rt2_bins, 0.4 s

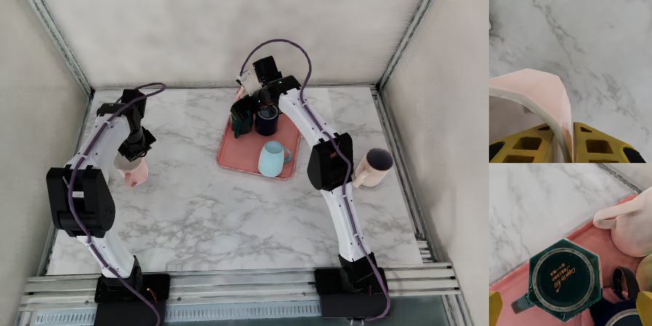R 552 -29 133, 44 41 -80, 67 -74 -2, 92. L 371 308 128, 17 16 -97, 67 -74 0, 8. Camera -152 13 967, 50 -3 -87, -3 -100 1

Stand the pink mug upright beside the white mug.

0 128 128 128 128 128 128 0 128 128 128 128 128 128 255
